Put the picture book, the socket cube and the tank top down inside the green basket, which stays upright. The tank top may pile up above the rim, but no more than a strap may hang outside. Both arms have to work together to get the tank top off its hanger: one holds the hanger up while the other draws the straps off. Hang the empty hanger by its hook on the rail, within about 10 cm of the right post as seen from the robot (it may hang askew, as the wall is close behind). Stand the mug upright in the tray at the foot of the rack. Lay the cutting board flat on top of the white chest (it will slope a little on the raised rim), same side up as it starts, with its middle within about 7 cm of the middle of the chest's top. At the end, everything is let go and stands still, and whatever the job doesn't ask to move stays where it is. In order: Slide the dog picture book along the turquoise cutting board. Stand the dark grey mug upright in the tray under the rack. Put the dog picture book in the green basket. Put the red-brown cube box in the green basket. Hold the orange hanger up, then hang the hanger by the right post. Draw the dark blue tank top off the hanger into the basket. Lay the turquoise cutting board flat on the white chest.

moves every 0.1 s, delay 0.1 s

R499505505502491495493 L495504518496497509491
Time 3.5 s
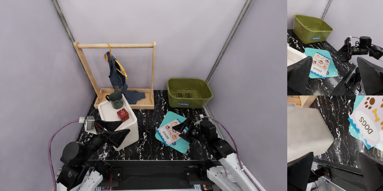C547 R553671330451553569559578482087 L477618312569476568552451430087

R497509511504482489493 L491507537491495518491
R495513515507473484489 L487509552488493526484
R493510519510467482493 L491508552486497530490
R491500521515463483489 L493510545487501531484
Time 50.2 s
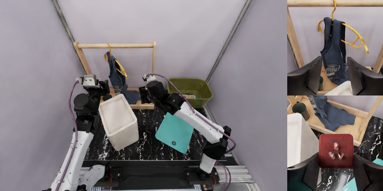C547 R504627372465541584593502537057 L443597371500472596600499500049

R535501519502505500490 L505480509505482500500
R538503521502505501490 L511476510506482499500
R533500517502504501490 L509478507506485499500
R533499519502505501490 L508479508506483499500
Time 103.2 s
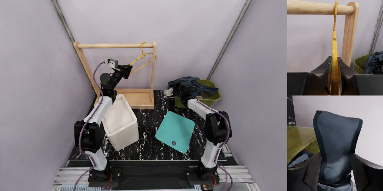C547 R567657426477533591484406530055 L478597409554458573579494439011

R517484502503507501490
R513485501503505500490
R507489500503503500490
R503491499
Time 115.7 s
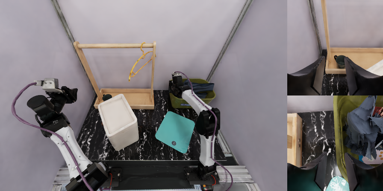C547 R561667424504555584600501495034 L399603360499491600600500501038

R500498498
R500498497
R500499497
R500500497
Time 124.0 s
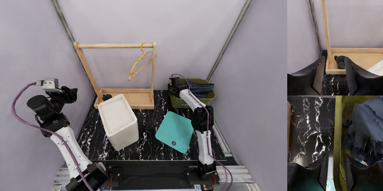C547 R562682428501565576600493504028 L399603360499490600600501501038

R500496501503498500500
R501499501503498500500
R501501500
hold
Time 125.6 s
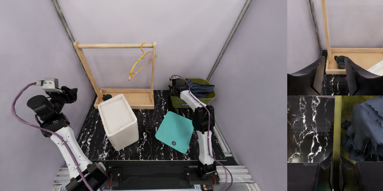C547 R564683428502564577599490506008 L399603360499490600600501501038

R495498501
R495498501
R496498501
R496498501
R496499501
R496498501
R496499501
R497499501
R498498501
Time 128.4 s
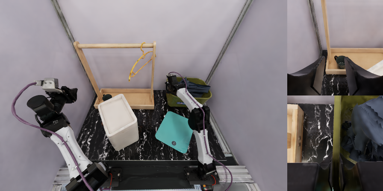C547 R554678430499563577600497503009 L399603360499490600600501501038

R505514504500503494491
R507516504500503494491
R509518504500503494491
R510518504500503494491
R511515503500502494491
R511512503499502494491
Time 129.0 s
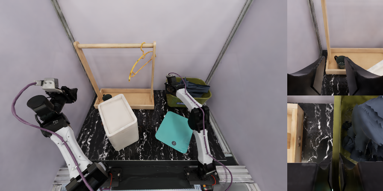C547 R554680430499563577600497503010 L399603360499490600600501501038

R510511502499502494490
R509509502499502494490
R510509502499502494490
R509509502499502494490
R509509501499502494490
R509509501499502494490
R508509501499502495490
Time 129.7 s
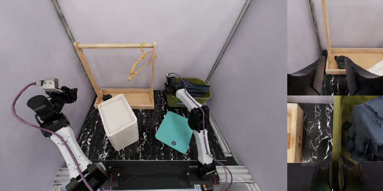C547 R554680431500563578600497503010 L399603360499490600600501501038

R507508501499501495490
R506508501499501496491
R504506499
R503503498
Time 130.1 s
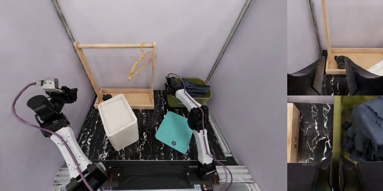C547 R555682431502563578600493503009 L399603360499490600600501501038

R502501498
R501499498
R501499498
R501499498
R501499498
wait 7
R501499499499501500519
R501499499500501500519
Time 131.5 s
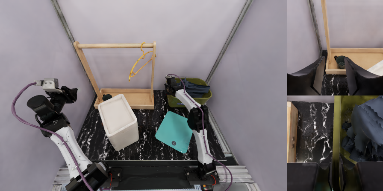C547 R555683431503563577600493502010 L399603360499490600600501501038

R501499499500500500518
hold
R501499499499497498500
R501499499499497498500
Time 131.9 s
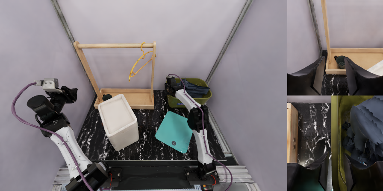C547 R555683431503563577600495500027 L399603360499490600600501501038

R501499499500498498500
R499483495500498498500
R498468491
R497456481498497498500
R496446473498496498500
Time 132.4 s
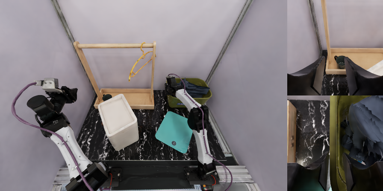C547 R556680430504565576600493501027 L399603360499490600600501501039

R496453451494494497495
R495463432489491495495
R499478424486487492492
R502492425485483490500
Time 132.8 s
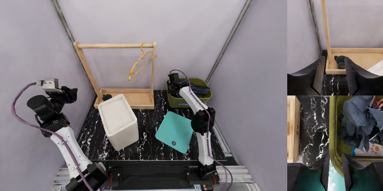C547 R558665415503568573599490506022 L399603360499490600600501501039

R511515437484476488494
R518532447484471486500
R525540456485467484495
R530539463487465484500
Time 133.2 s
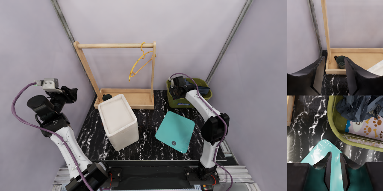C547 R564671396498579561593479529016 L399603360499490600600501501039

R531532469491463485495
R529528471492461487500
R528527471493460487500
R527528471492459487500
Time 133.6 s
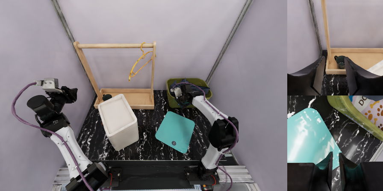C547 R578681384495586550576471558012 L399603360499490600600501501039

R528530470492459487500
R528532469491459487500
R528533467491459487495
R528533467490460487495
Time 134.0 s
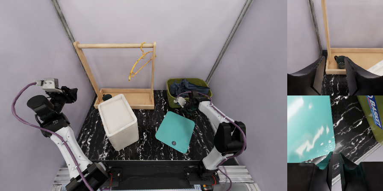C547 R590690374493592539548469582010 L399603360499490600600501501039

R528533467490459487500
R529533467490460487500
R529535466489460487494
R528535467489461488494
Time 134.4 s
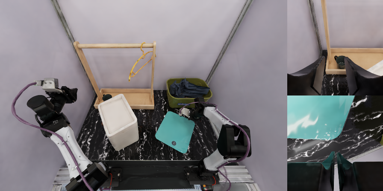C547 R602700363496596527513474596001 L399603360499490600600501501039

R519540477492469491500
R511546486495477494500
R502543495497485497500
R498538500498490499500
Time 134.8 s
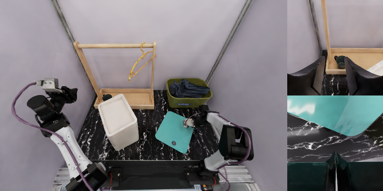C547 R608710356498598521489479597000 L399603360499490600600501501039

R497531502498494500500
R496526500498496501500
R496520498497498502500
R495517495496498502500
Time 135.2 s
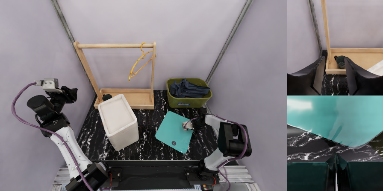C547 R608716358499597524485477596000 L399603360499490600600501501039

R495514493495499502500
R495514491494499502500
R494514490494499502500
R494514490494499503500
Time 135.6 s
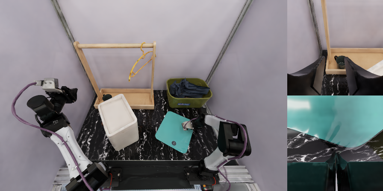C547 R608716359499597524484476596000 L399603360499490600600501501039

R495513490494499502500
R497509492496499502500
R496509492496499502500
R492506495496499502500
R487503498496499502500
R483503502496500502500
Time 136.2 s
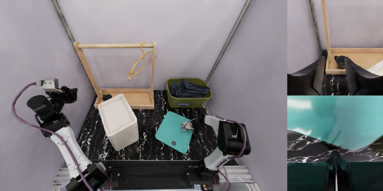C547 R608717358499597523484477596000 L399603360499490600600501501039

R478503506496500502500
R473503515497500503500
R472502521497501504500
R470502524497502504500
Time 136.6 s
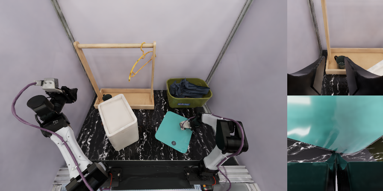C547 R604717363501598522482479596000 L399603360499490600600501501039

R468503526498502505500
R466502525498502505500
R465502524498502505500
R465502522498502505500
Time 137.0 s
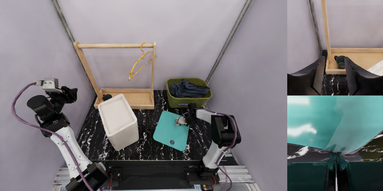C547 R597717372502598522482479596000 L399603360499490600600501501039

R465502519498501505500
R467502517498501505500
R467502515497501505500
R474486510497501506500
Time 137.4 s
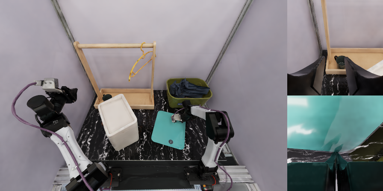C547 R590717378502598522482479596000 L399603360499490600600501501039

R481470504497501506500
R479461494498501505500
R474454490501501504500
R462462485503500504500
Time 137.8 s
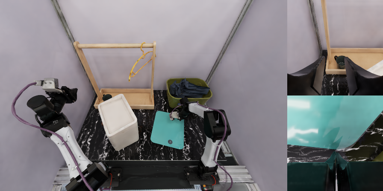C547 R586713378500598517482483597000 L399603360499490600600501501039

R454469485505499504500
R452480484506500504500
R464490485503501503500
R465493495504502503500
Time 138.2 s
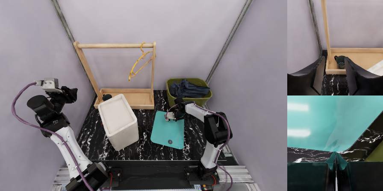C547 R572709372497598519477481596000 L399603360499490600600501501039

R463490509506503503500
R464489513507503503500
R464489526507502502500
R469488538506503502500
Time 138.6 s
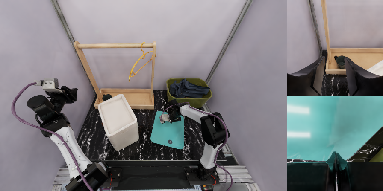C547 R562709372495598520477480595000 L399603360499490600600501501039

R471487548506503502500
R479488535505503501500
R481489531503502501500
R480489530
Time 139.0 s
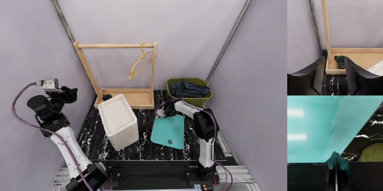C547 R556709384494597523478476595000 L399603360499490600600501501039

R476487540503502500500
R481489531
R483490523
R486489518
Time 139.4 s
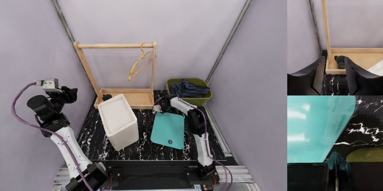C547 R550709395494597525478475594000 L399603360499490600600501501039

R485488522
R486489519
R489490512501501500500
R490490509
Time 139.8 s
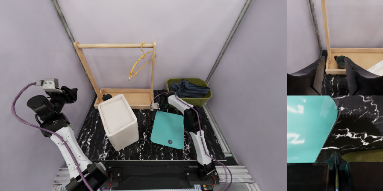C547 R547709402494597525478474594000 L399603360499490600600501501039

R491489508
R490488509
R490488509
R490489508
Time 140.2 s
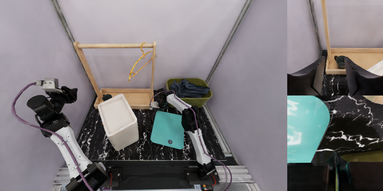C547 R546709405494597525478475594000 L399603360499490600600501501039

R490489508
R491489505
R493489502
R494489500
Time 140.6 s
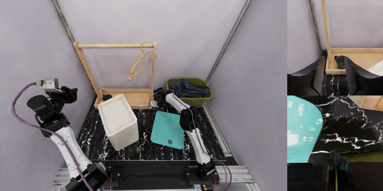C547 R544709406494597525478475594000 L399603360499490600600501501039

R494488500
R494488501
R495489502
R496492501
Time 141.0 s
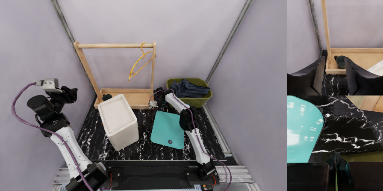C547 R543708406494597525478474594000 L399603360499490600600501501039

R499495501
R501497501
R501498501
R501498501
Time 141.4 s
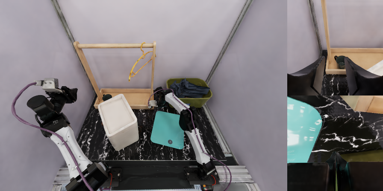C547 R543707406495596526479474594000 L399603360499490600600501501039

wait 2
R502508496500502501500
R503516491500503501500
R504520488501504501500
R503512491503504501500
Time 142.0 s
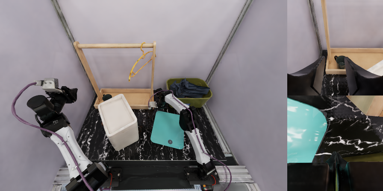C547 R545715402497598521480479596000 L399603360499490600600501501039

R498500502506503503500
R495494508508502503500
R496497507506501503500
R497501503504500502500
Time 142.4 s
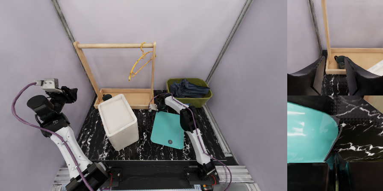C547 R545717402497597524483476596000 L399603360499490600600501501039

R498499502503500502500
R498502500
R498505499
R498507498
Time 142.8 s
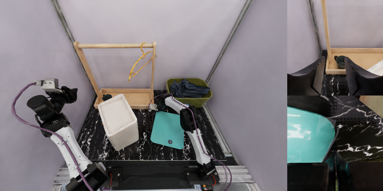C547 R545717403496596526483473595000 L399603360499490600600501501039

R498507498
R499507497
R499507496
R499507495
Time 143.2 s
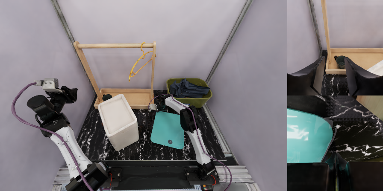C547 R544717404496596528484472595000 L399603360499490600600501501039

R499507495
R500507495
R500507495
R500506495
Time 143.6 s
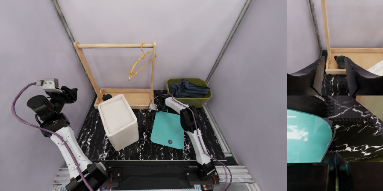C547 R544717404496596529484471594000 L399603360499490600600501501039

R499506495
R500506495
R500506495
R498505490
R497504485
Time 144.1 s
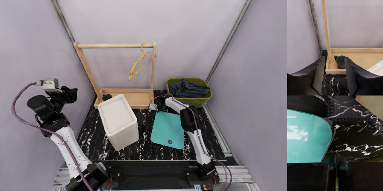C547 R544717404495595529484470594000 L399603360499490600600501501039

R496504480497500500500
R494504476496500499500
R491504470496500499500
R490504465496500500500
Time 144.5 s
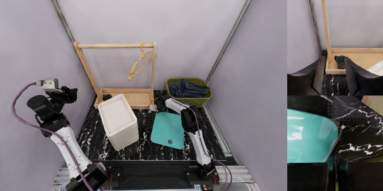C547 R544717400496595531484469594000 L399603360499490600600501501039

R489504460496500500500
R489504458495500500500
R488504459495500501500
R488505459496500501500
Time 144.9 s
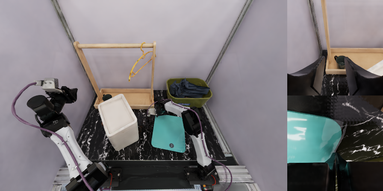C547 R541717390496595531483469593000 L399603360499490600600501501039

R489505459496501501500
R489505458496501501500
R489505459495501501500
R489505458495501501500
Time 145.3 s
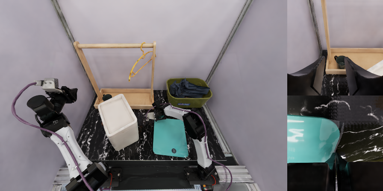C547 R538717380495595531483468593000 L399603360499490600600501501039

R491505463495501500500
R492505467495501500500
R495504477495501500500
R499505483495501500500
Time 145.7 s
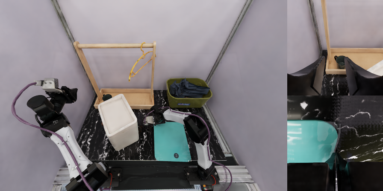C547 R535717372495595531483469593000 L399603360499490600600501501039

R501487488495501500500
R503469489495501500500
R504466476498502500514
R504464466503503501506
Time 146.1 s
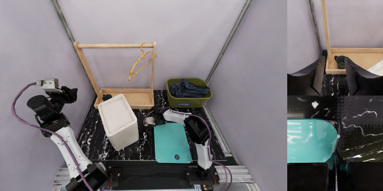C547 R537715368497596526483474595001 L399603360499490600600501501039

R502469468507503502505
R503479464508504501500
R504487469511506501505
R507491467513507500505
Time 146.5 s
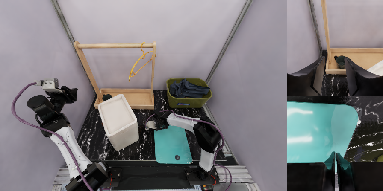C547 R538711354496596528485472595003 L399603360499490600600501501039

R503489478513506501505
R500485482514507503500
R500485482515508503500
R503488473515508502500
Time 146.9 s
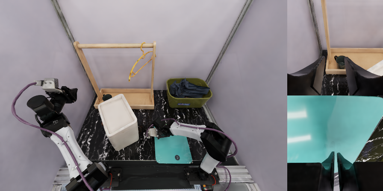C547 R541711342498594534487466593006 L399603360499490600600501501039

R502488479514507502500
R502488479514508503507
R503488478515509503507
R504489471515509502505
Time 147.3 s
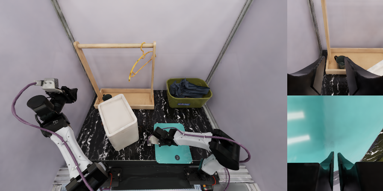C547 R543711330499591541490459591012 L399603360499490600600501501039

R503488478514508502500
R505489478514510502500
R509490475514511501500
R509490476513509501500
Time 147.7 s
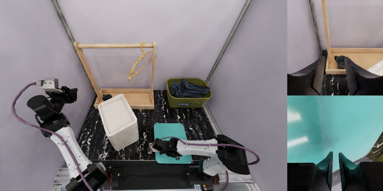C547 R543711319499587549494451587012 L399603360499490600600501501039

R510490473513509501506
R511489472514510501506
R509489480512509501500
R511490479512509500500
